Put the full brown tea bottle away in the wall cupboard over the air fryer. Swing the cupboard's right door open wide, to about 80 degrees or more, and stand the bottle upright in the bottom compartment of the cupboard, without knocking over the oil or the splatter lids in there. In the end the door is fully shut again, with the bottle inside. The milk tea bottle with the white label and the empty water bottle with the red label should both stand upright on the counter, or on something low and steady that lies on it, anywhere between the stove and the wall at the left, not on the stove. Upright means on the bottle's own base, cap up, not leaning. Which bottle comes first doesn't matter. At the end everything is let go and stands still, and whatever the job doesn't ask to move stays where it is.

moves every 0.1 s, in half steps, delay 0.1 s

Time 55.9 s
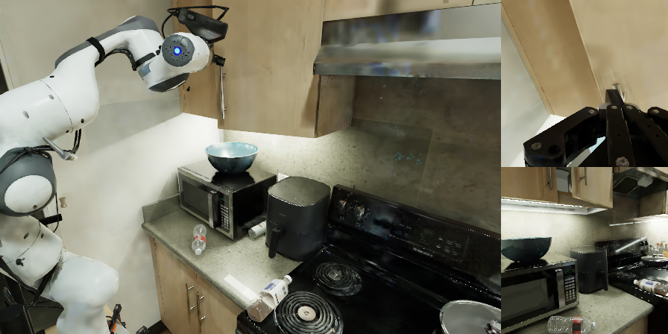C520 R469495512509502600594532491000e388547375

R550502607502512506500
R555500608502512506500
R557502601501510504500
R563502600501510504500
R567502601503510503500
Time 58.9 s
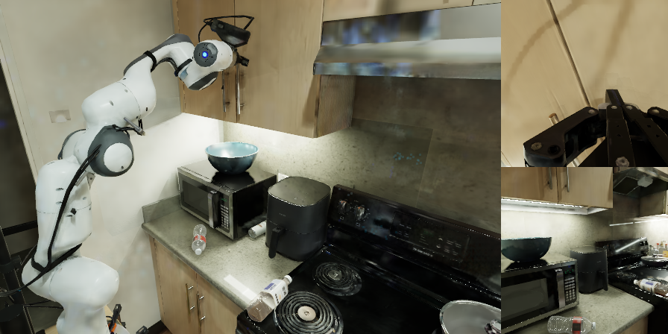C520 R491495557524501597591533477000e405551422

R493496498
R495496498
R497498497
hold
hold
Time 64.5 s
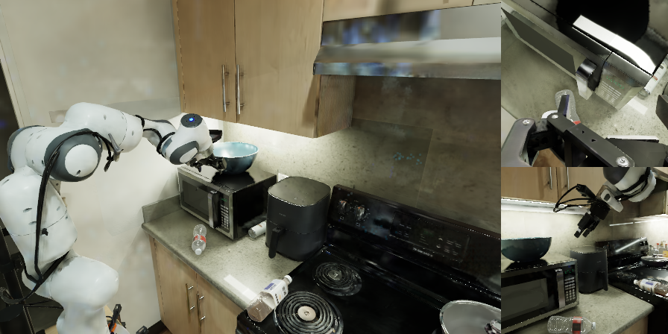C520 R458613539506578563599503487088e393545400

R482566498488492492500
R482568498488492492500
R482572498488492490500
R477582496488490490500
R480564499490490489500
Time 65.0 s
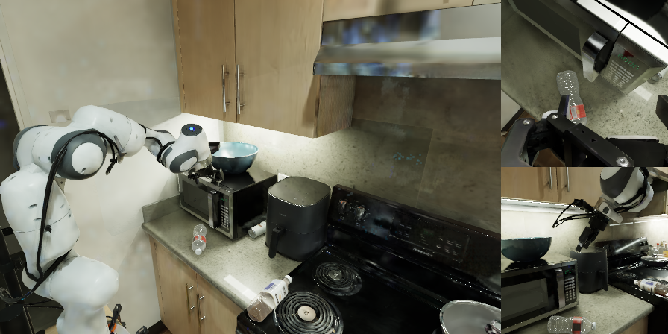C520 R455627537503583555599503490088e394545404

R481568501491490488500
R481570501491488488500
R478582499490488489500
R482564503492488490500
R481568505491488488500
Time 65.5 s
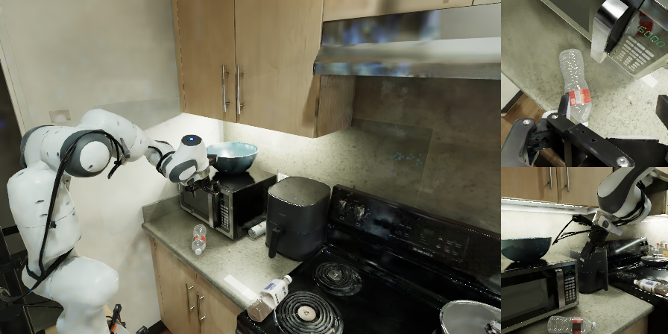C520 R451642534501588547600503494088e395546408

R480572503491488488500
R475582503490486489500
R481566505494488489500
R481568505492488490500
R480572503491486488500
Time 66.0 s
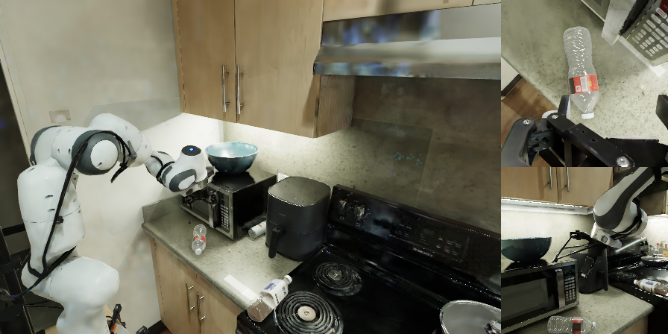C520 R447656533499592540600502498088e397547414

R477582502490484489500
R481564505494486489500
R481562507494488489500
R484554508496488489500
R483550506497488491500
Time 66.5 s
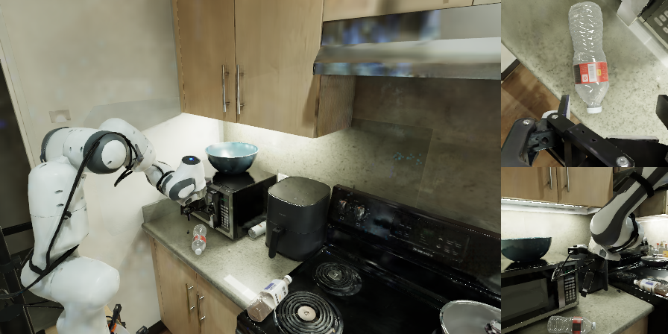C520 R444669531497595532600502503088e398549420

R486546507497488491500
R488536509498488490500
R491530510498490490500
R492522512501490491500e511506513
R492518512501490491500e510506511
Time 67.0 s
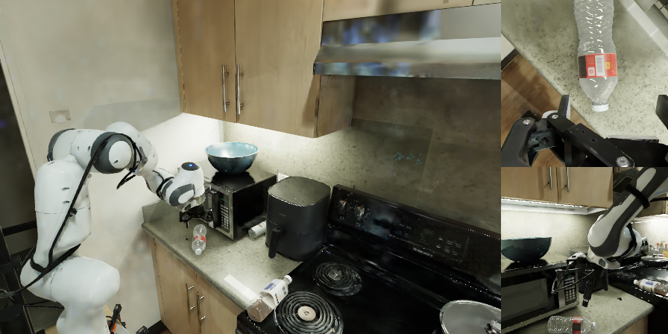C520 R441677530496596528600502505088e399551425

R494516513501492491500
R498516511501494491500
R498516511501496491500
R499512513504496492500
R499506513504496492500
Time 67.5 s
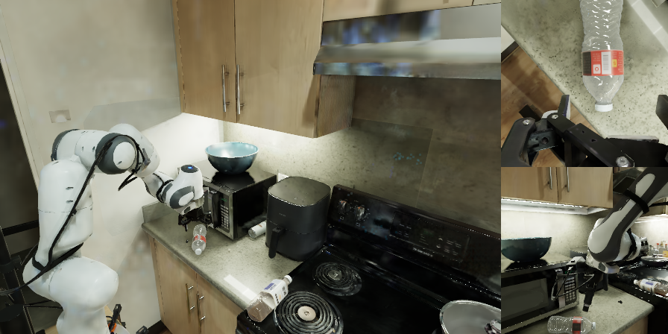C520 R440681529496597525600502509088e401552426

R501502515505496492500
R501498515505498492500
R501496515506498493500
R500498513504496494500
R499498509504498494500
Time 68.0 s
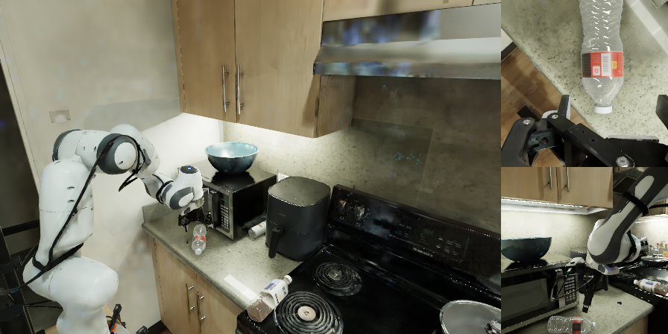C520 R440681530497597526600501509088e401552427

R500500504
hold
hold
hold
hold
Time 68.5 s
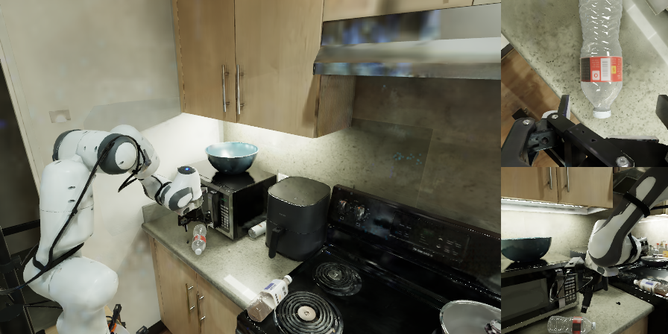C520 R440681531499596528600498510088e401553427

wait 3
R498514505
R498530511501498497500
R498558522500498496500
R497582531502498493500
R498572529500498494500
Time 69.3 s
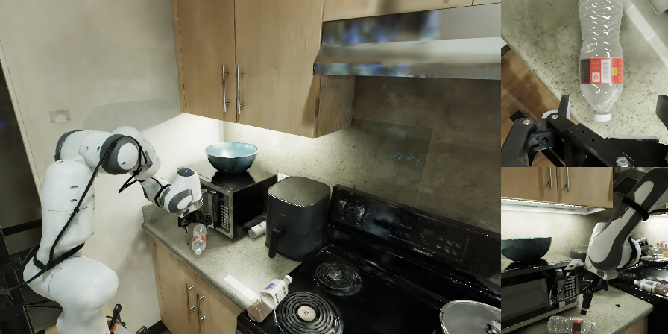C520 R440685532500596528599497510088e402554430

R498578535
R500580540500498496500
R501570542
R503572542502498495500
R503572542
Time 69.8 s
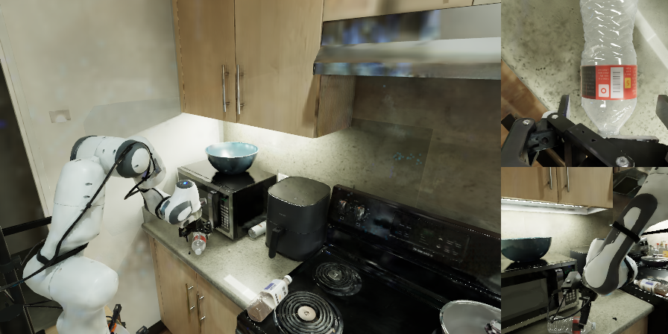C520 R439698535503596528599494511088e405560439

R503558537
R504546533
R504530528
R504516522
R503510518
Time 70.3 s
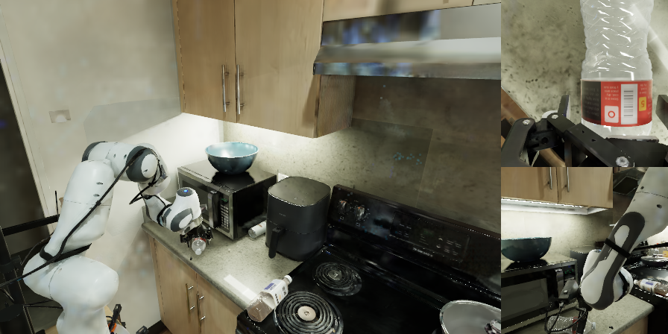C520 R440707538504596529599493511088e407566446

R502506516
R501506515
R501506515
R500506513500498500460
R500506513500498500460
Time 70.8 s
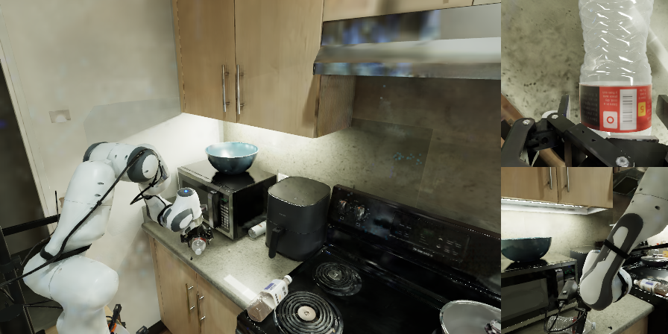C520 R440707539504596529599492511087e407567447

R501506508500498500460
R501504504500498500460
R502502499498500501460
R501500497498500501460
R500502496498500501460
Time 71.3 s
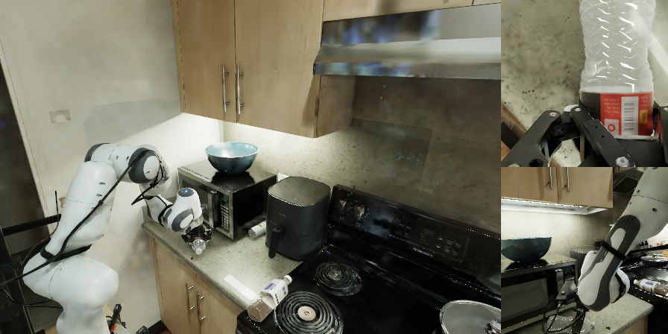C520 R440708541504595530599492511056e407568448

R500502496498500501460
R500502496498500501460
R500502496
R500502496
R500502496
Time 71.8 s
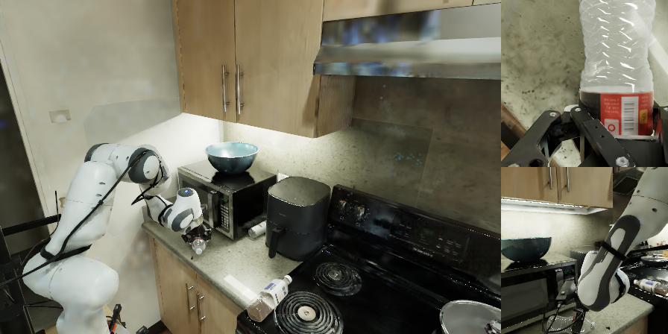C520 R440708541504595530599492511056e407568448

R500500496
R498482494497498499490
R495464493495496498490
R496438489491490493490
R497416486486486490490
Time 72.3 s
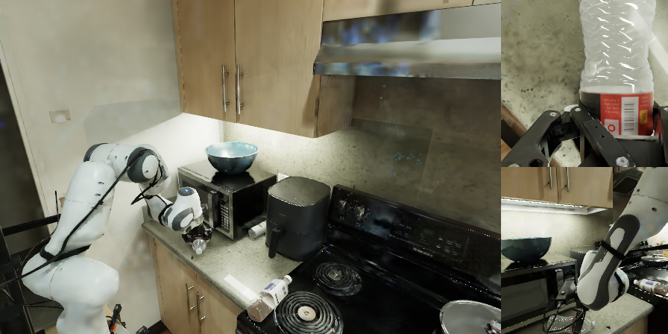C520 R440707540504596528599492512056e406567447

R502404482479478484490
R509404478475476479490
R514416475469472475490
R518432474469472473490
R521442477468470471490
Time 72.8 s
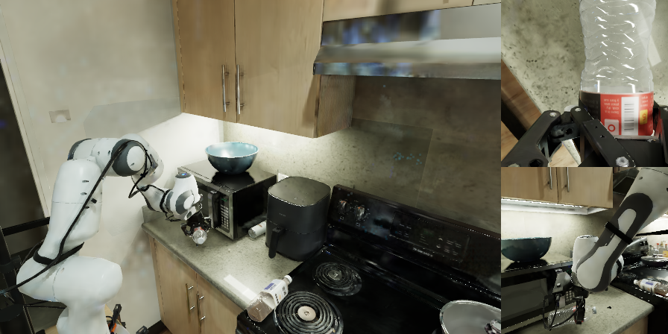C520 R441694538511598514594485531056e399562443

R524448478468470471490
R527450479466470472490
R527448481467470469490
R529448485467468469490e473498502
R529448487467466469490e472500504
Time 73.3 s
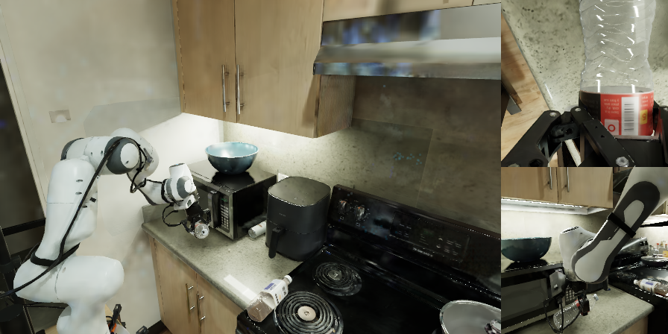C520 R445687533526596495583480553056e395560442

R528452490465466468490
R529456491464466466490
R530464495466466466490
R533468498465468464490
R532472501465468464490
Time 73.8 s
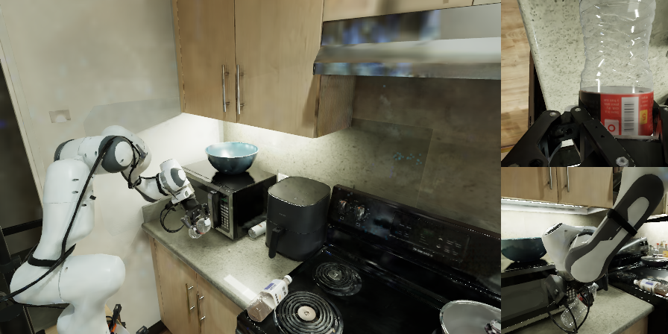C520 R449679530545587481566481572056e390561443

R532474505465470462490
R531476508466470459490
R529478510466472459490
R526482514465472458490
R525484516467474457490
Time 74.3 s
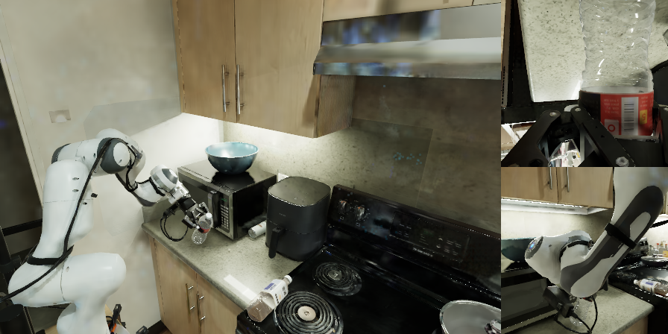C520 R453675528567569473549486586056e385565448

R526488518467474457490
R525490521467474457490
R525490521469474456490
R523490521469476458490
R519490523477480466490
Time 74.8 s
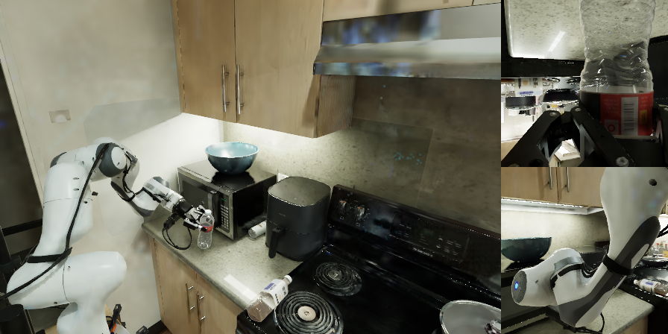C520 R456673528586541471533496594056e378572454

R515492522481482473490
R512492521489486481490
R509492518493490488490
R508492516495492493490
R506492515499494496490
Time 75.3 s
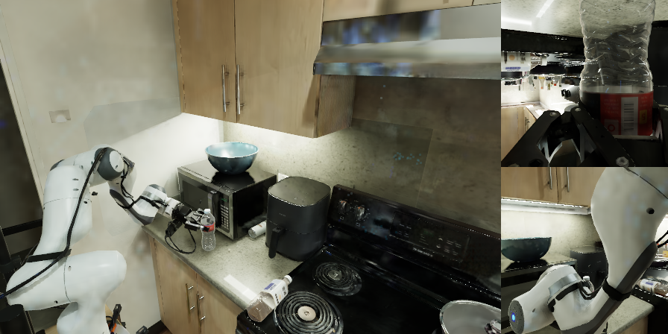C520 R458673529592530473529500596056e374577458

R505492513499494498490
R505494513499494498490
R503496509
R502500506
R500502504
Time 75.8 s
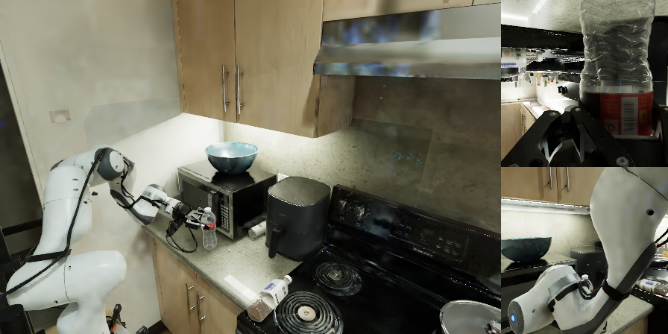C520 R458672531593528474527500596056e374577458

R499504503
R498504501
R498504501
R498504501
R500504500
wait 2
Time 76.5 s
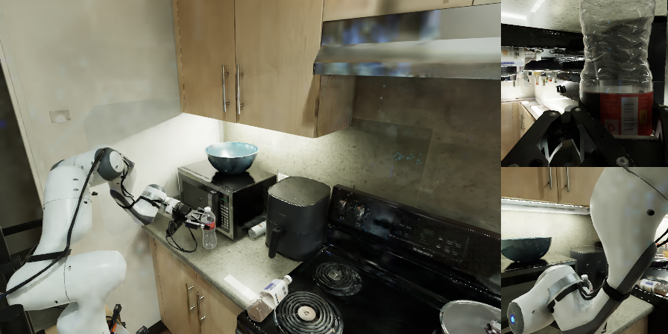C520 R458672531593528475526500597056e374577458

hold
hold
hold
hold
hold
hold
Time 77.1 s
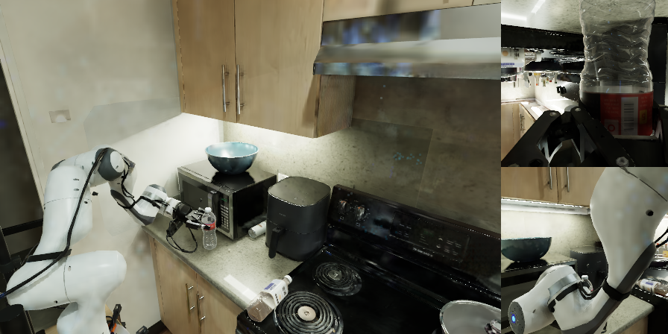C520 R459673531593528475526500597056e375577458

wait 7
R499518498
R499534498
R499550498
R501560497
R502556499
R503548501
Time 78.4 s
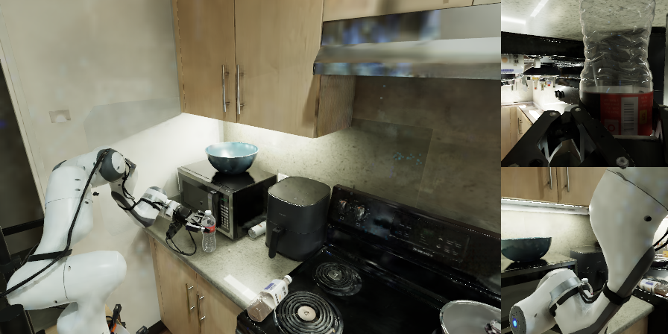C520 R458677531592530476525502597056e375579459

R503532503
R502520506
R503514507
R502514506
R502514506
R502514506
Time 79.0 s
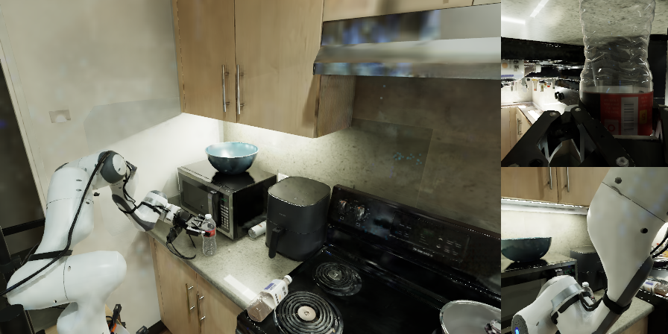C520 R458681531593529476525501597056e375581461

R501516502
R500516500
R499516498501502497532
R499516498501502497532
R499516498500502500532
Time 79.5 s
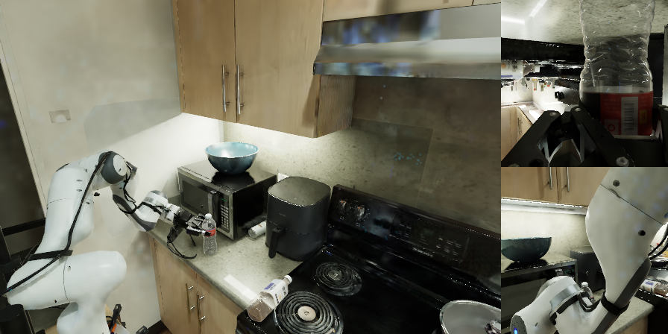C520 R458681532593528476525500597060e375582461

R499512498500502500525
R498502501500502500516
R499494503500502500507
R500490500
R499490498
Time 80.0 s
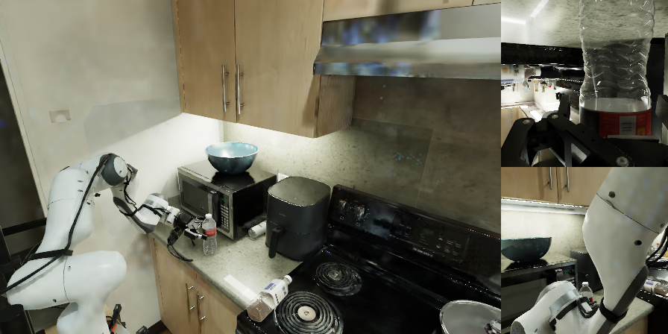C520 R458684532593528475526500597088e374584462

R500490496
R502492495
R502492493
R500492494
R498494494
R480486499
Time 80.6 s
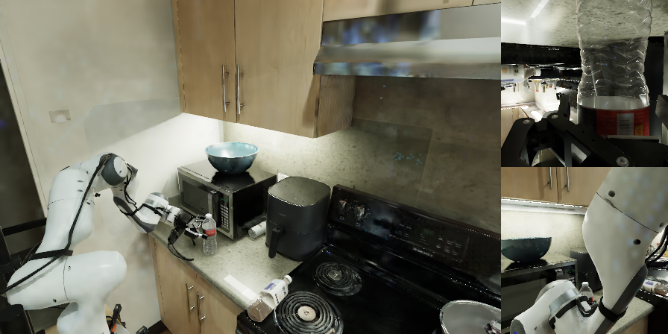C520 R459684532593528475526500597088e374584462

R463476505
R438464512
R417454518
R417456518501500502500
R415444512505504507500
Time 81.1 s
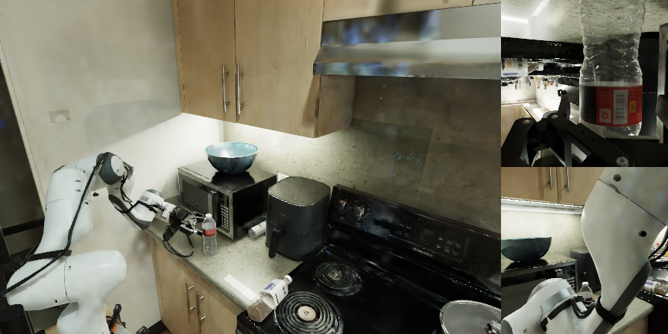C520 R452679533593528474527500596088e372582461

R415434508509508512500
R433422493513516519500
R448414481518522525500
R471412468523528532500
R488412457524530536500
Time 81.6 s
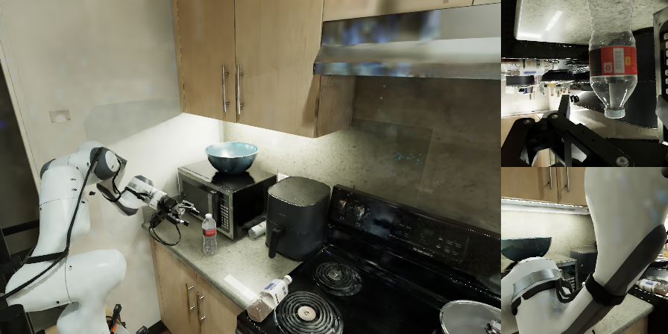C520 R438667533587538469535496594088e371575455

R502416452527532537500
R510422445527532537500
R516434439528534535500
R520442433527536533500
R530456427528540528500
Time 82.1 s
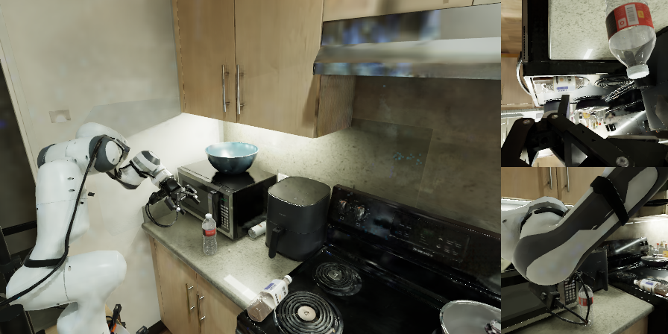C520 R439651526568561461555491583088e379562444

R538466424527542526500
R549480420527544522500
R556490420526546518500
R539498439521536509500
R541508444520536508500
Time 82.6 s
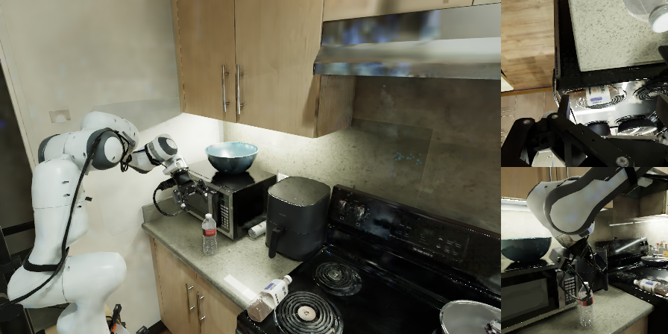C520 R449643513546577456576492565088e388555433

R544514447521538505500
R541516455518534504500
R553520453520536503500
R558522451522538502500
R555522454520536503500
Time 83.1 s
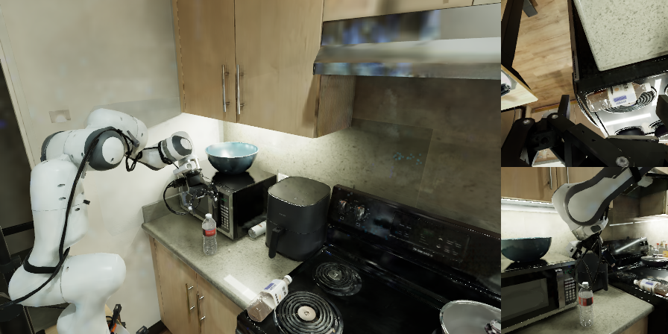C520 R458644503532582454588492547088e393552428

R560526450520536501500
R564528448520538501500
R563528451519538499500
R567530450519538499500
R569532451518540497500
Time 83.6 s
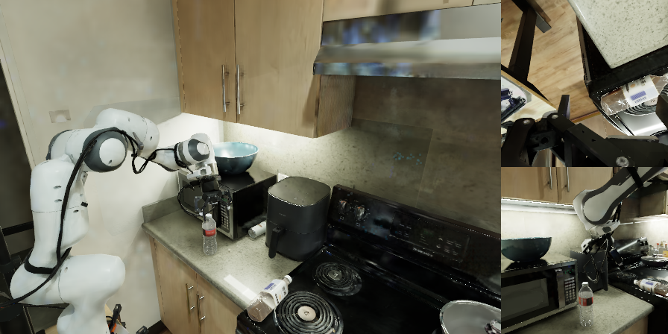C520 R470647493520587455596492526088e397551425

R569534451518540497500
R571536450516540496500
R574536451514540497500
R576538452513542495500
R557532470511530494500
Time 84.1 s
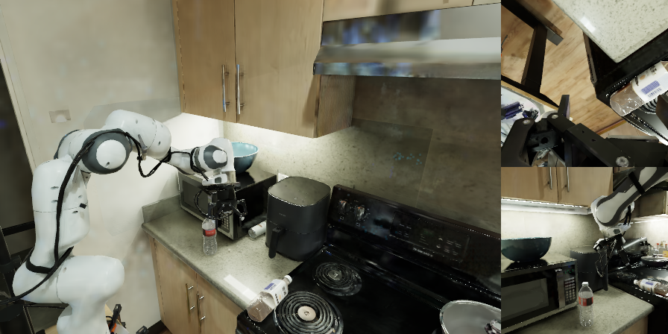C520 R482651481508591459600493503088e401551424

R560534471508530493500
R564536470509532495500
R575540461509538495500
R565532469506530493500
R573530467506532493500
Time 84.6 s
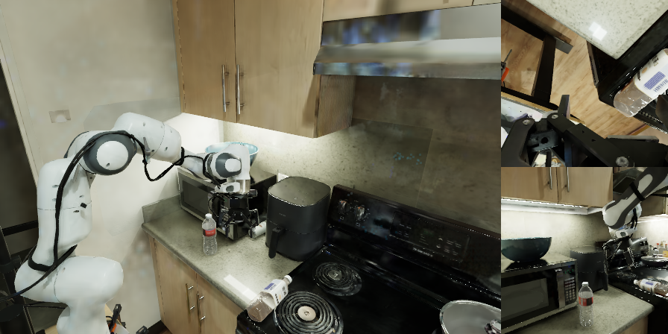C520 R492655473499593463599495484088e405553425

R576530470506532493500
R585532464508538493500
R573528473505530492500
R576528470504530492500
R579530466504532494500
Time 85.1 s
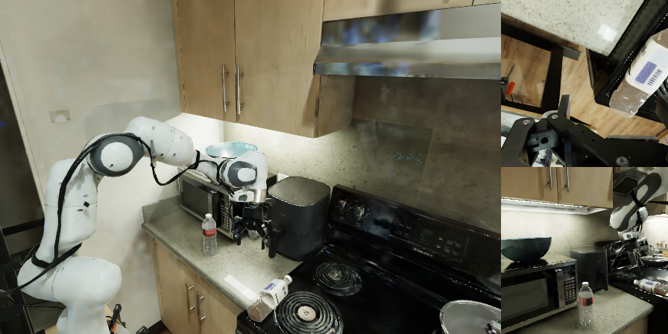C520 R502659465493595469594496466088e410555428

R588532461507536495500
R576528470504528494500
R574526468502526495500
R567526475502522495500
R564524478502522495500
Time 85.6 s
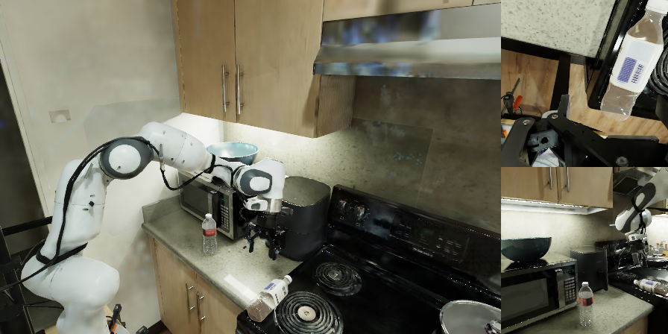C520 R512663458487596475587499450088e416559431

R562522477500520496500
R554520480500516496500
R547518483499514496500
R540516487499512496500
R534514489499510496500
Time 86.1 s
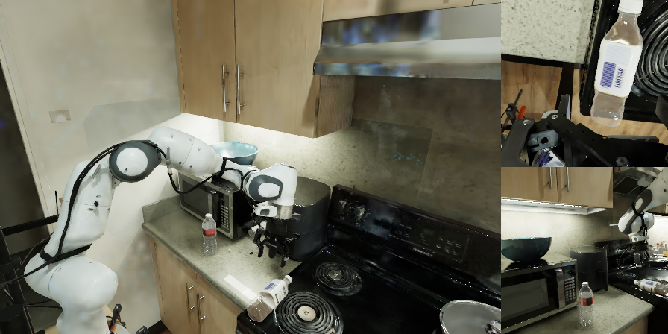C520 R519666454485597479581499442088e421562433

R533512490499510496500e517526523
R532512488499510498500e517526523
R532512488497510499500
R526510490497508499500
R519508493496504500500
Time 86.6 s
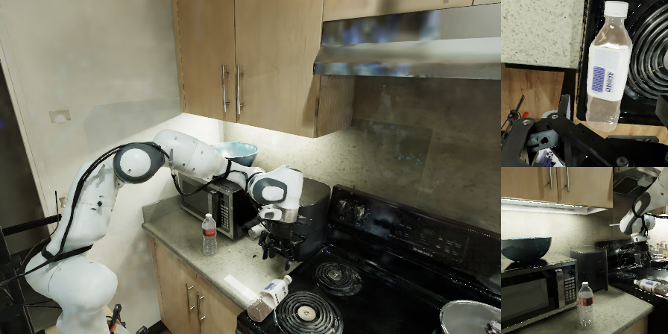C520 R523667452485597481578500438088e423564435

R513506495
R511504496
R511504496
R511502494
R509504495
